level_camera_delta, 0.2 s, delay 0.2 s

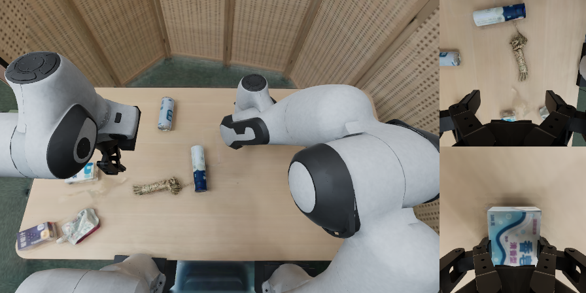R 92 879 409, 0 100 1, -59 0 -81, 51. L -249 590 216, 1 100 -1, -3 -1 -100, 85. Camera 906, 0 93 37, 100 0 0

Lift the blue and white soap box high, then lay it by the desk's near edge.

R498427496500500500460
